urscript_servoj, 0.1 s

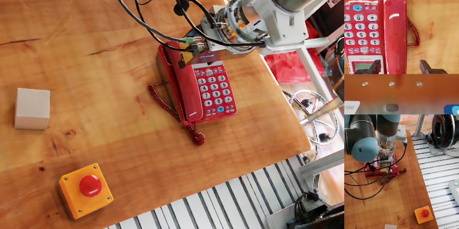R joints 0 -78 87 -91 -91 3, 522 107 142, -13 0 -99, -6 -100 1, 68. Camera 803 -373 762, -24 50 -83, 38 84 39
servoj([-0.0049, -1.3680, 1.5236, -1.5945, -1.5818, 0.0525])
rq_move(99)

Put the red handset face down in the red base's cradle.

servoj([-0.0347, -1.4084, 1.4720, -1.5057, -1.5846, 0.0223])
rq_move(96)
